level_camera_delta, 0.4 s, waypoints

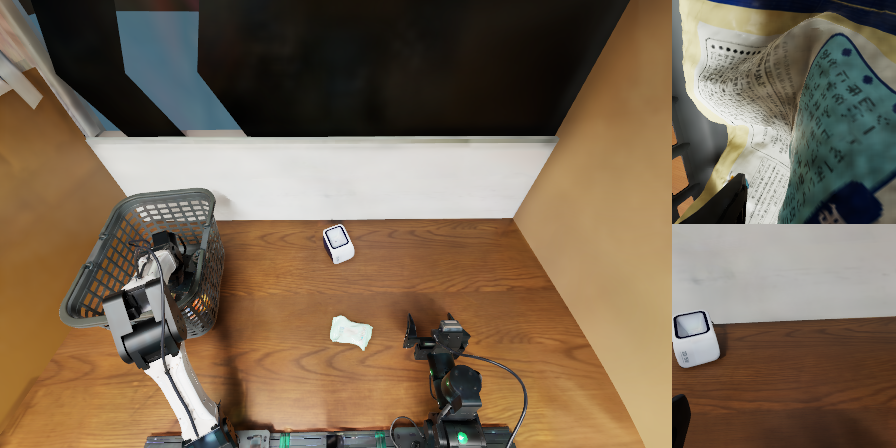R 244 678 288, -1 6 100, 100 1 1, 98. L -516 795 426, -41 91 7, 91 41 5, 33. Camera 871, 1 74 67, 100 -1 0

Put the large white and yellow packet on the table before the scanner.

R500500500500500500501 L505481500503501501495
